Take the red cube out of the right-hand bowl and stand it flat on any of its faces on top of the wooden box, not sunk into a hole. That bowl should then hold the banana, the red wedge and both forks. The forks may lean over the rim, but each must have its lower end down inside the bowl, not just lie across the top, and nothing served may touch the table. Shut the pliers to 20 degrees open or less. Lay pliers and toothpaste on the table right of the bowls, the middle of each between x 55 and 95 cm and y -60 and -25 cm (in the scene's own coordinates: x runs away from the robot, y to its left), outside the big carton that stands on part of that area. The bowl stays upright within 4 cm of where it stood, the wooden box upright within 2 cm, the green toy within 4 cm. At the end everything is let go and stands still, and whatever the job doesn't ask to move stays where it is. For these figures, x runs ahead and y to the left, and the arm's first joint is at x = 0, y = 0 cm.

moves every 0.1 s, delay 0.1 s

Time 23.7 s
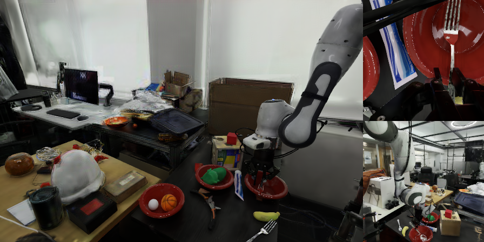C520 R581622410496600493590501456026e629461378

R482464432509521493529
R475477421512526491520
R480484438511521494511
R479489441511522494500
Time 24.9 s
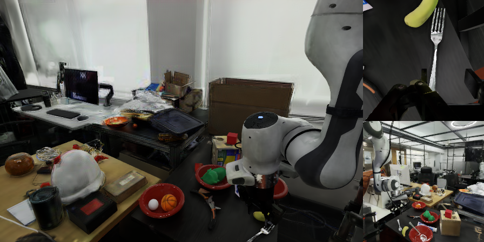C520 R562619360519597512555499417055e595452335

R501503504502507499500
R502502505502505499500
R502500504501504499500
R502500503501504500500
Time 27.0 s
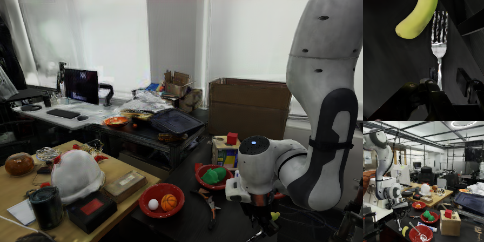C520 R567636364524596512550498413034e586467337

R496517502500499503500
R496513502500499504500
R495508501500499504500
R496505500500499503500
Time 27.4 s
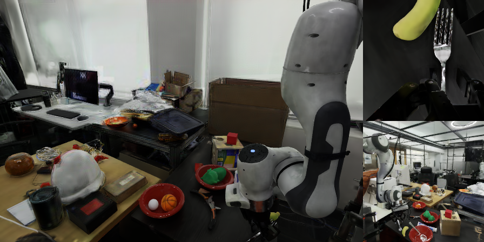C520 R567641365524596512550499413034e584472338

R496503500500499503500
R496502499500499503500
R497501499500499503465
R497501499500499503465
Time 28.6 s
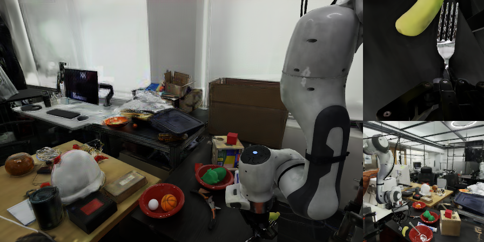C520 R566641365521597513551500414005e584473338

R502499499
R502499499
R502499499
R502499499
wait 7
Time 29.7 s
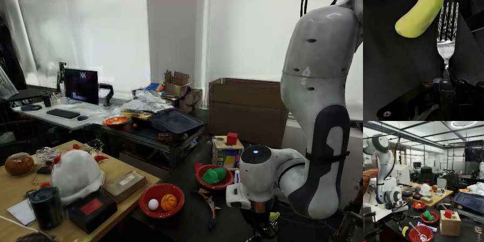C520 R566641365521597512551500414005e584473338

hold
hold
hold
hold
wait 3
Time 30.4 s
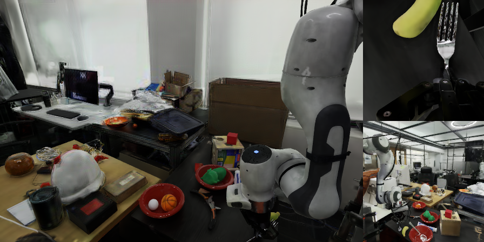C520 R567641364521597512551500414005e584472338

R499493501
R499486501
R499469501
R500453502
R503431505
R505415506
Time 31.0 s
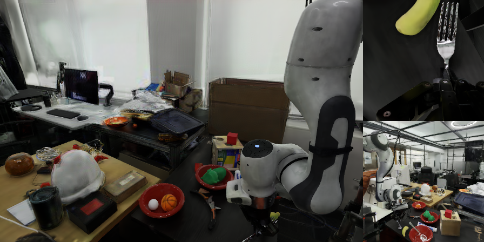C520 R565633364520597512550500414005e588464339

R518424526496491505495
R530439544492482511495
R542464558488478514495
R537483551489482513495
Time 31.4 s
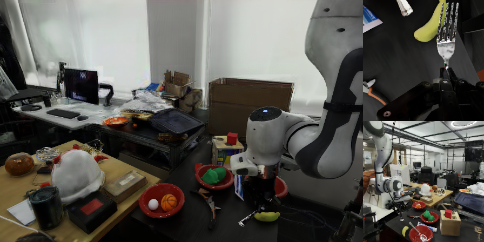C520 R570615373512599508561499421005e603450345

R532496548489482513495
R518500535491484512495
R513503534490483512495
R509503533491484511495
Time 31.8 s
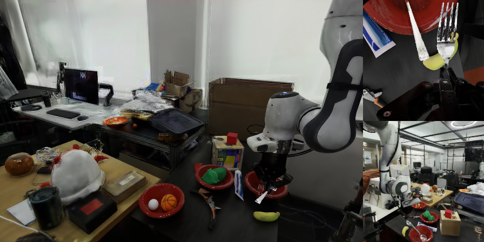C520 R580612387501600498573498431005e623448364

R515507541489482511495
R514509539490485509495
R516520546487483510495
R517530551484480511495
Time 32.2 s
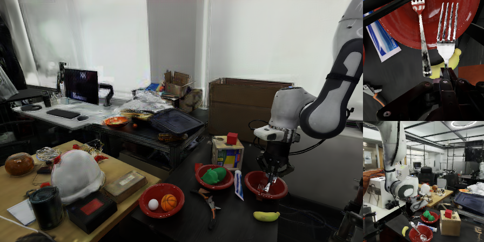C520 R588612398493599488583499445005e642452376

R509544540487485509495
R499554528490492508495
R490557511494497505495
R485554500495498503495
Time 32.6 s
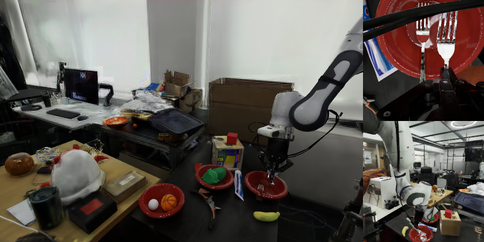C520 R593621409488597478589500455005e655464385

R487544500497498501495
R491535504
R495525506
R497518506
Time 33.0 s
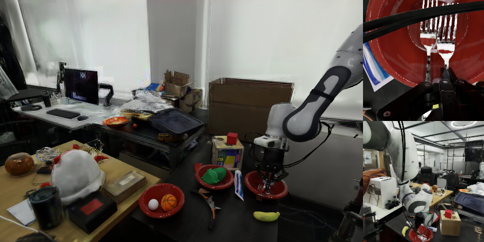C520 R591630407487596474589500455005e654472389

R498514506501499500518
R499513505501499500518
R499512504501499500517
R498511503501499500507
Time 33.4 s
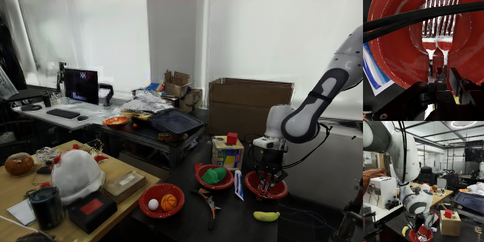C520 R591631408488596475590499456023e654474389

R497509501
R497505501
R499502500
hold
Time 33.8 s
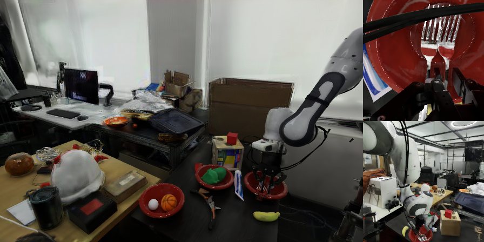C520 R590634408488596475590500456022e652476390

R501498501
R501497500
R501497500
R501497499
R501498499
R501498499
R501498499
R501498499
R501498499
R500498499
R500498499
R500498498
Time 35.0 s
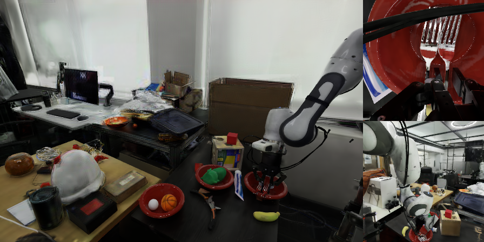C520 R590634408488596475590500456022e652476390

R500498498
R500498498
R500498499
R500498499
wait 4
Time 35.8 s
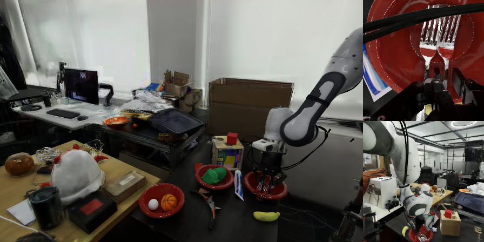C520 R590633408488596475590500456022e653475389

hold
R500494502
R501487504
R504469507
R508453509
R509454498499512498500
R510460485499524497500
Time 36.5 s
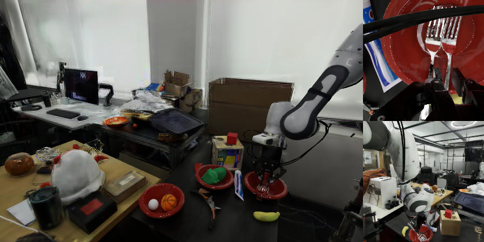C520 R589624412484596477588503453022e655470387

R508476467498537497509
R503488455499545497509
R502497449499550498512
R502500449499552497505
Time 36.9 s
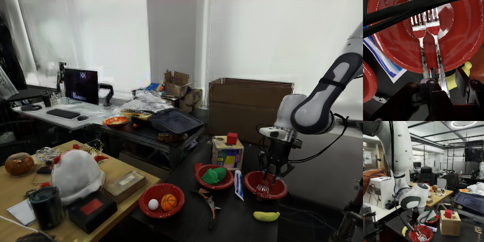C520 R590619401476596482563502423033e654461383

R500500451499553497509
R499498454499553497505
R498497460500548497507
R498497465500542497500
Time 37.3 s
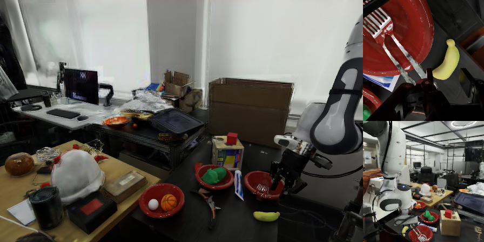C520 R591620386471596495515500401042e644460381

R498498476500532498500
R497499485500523499500
R497501495500514500500
R497502501499509500500
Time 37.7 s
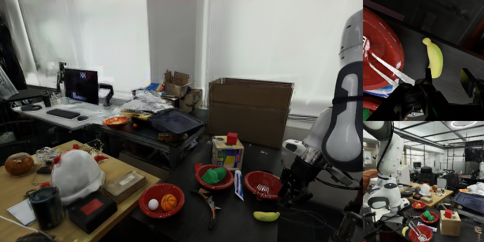C520 R591618379473596503490501401045e635460379

R496503503499506501500
R495504503499504501500
R494503503499503501500
R494503502499503501500
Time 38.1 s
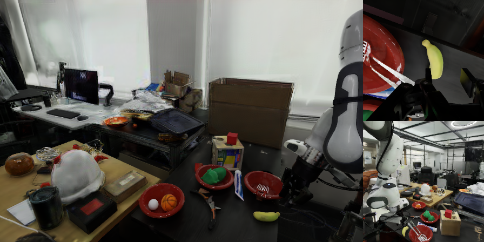C520 R592618379474596504487500401045e634460379

R494503502
R494503502
R494504501
R496504499
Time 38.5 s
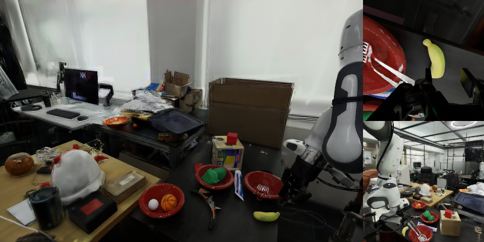C520 R591618380473596504484500401045e634460379

R497503499
R499502499
hold
hold
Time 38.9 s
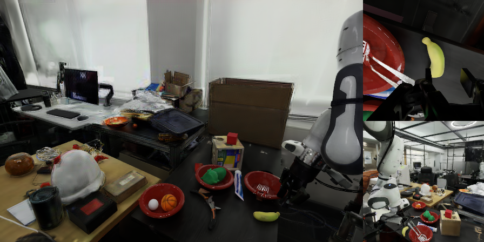C520 R590619380473596504485500401045e633461379

hold
hold
R499505499501502497500
R497510499503503494500
R495521499505507490505
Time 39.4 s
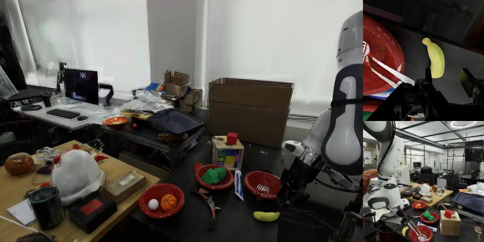C520 R590620380474597504484500401045e629462378

R491528499506509486505
R489534500506509487500
R488537502506508488500
R492538506504506493500
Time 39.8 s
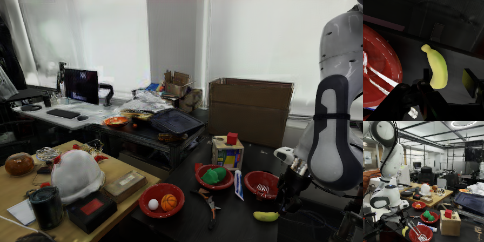C520 R587628379487599511477507403050e614466373

R498538509502504495500
R503533510501503497500e486531504
R506527510501503498500
R504520507
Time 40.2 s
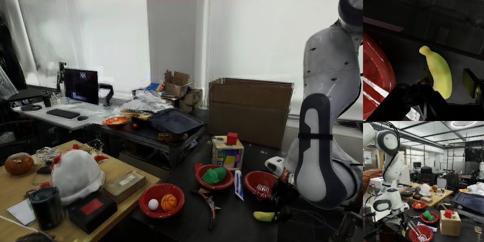C520 R586637381491599513475510404050e605474370

R501515503
R499510501
R500506500
R500503500
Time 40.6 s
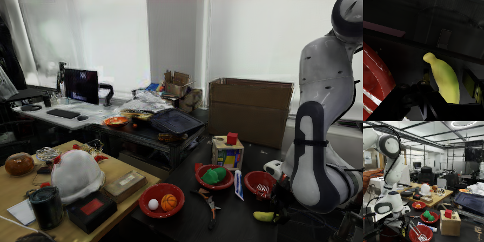C520 R586640382491599513475510404050e604478371

hold
R501501499500500500460
R502501499500500500460
R502501499500500500460
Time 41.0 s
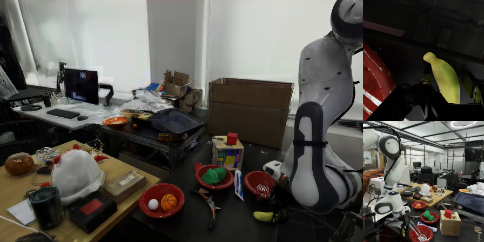C520 R585641382491599513475510404037e604478371

R502501499500500500463e497500498
R501500499500500500471e497500498
R501500499500500500474
R501500499500500500474
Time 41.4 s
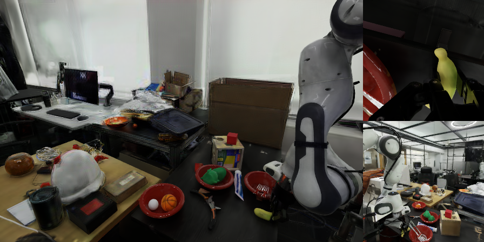C520 R586641382491599513475510404026e604478371

R501500499500500500474
hold
hold
hold
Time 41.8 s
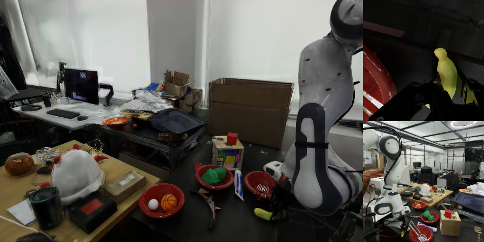C520 R586641382491599513474510404026e603478371

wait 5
R501498498
R500495498
R499491495500495499490
R498486493500490499490
R496474491499479500490
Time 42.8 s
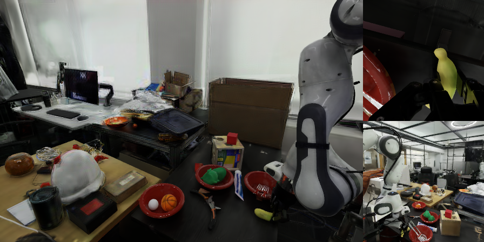C520 R586641380491599513477511403026e603477370

R495462491499470500490
R498441497498462500490
R501425501496457499490
R508422513495453497490
